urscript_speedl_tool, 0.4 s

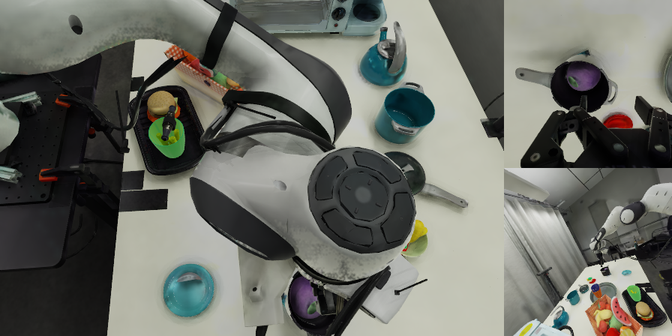R 98 535 100, 8 99 6, -9 -5 99, 70. Camera 692, 0 89 45, 100 0 0

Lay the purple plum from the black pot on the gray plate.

speedl(in_tool([0.007, -0.066, 0.011, 0.02, -0.01, 0.00]), a=5)
rq_move(53)
